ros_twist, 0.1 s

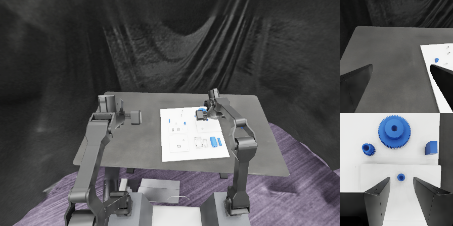R 488 -206 59, 33 3 -94, 9 -100 0, 34. L 352 251 279, 76 -1 -65, -1 -100 0, 86. Camera -90 22 844, 62 2 -78, 0 -100 -2

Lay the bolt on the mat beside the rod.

right_twist: {linear: {x: 0.010, y: -0.005, z: -0.027}, angular: {x: 0.00, y: 0.00, z: 0.00}}
right_gripper: {position: 0.033}
left_twist: {linear: {x: 0.000, y: 0.000, z: 0.000}, angular: {x: 0.00, y: 0.00, z: 0.00}}
left_gripper: {position: 0.086}
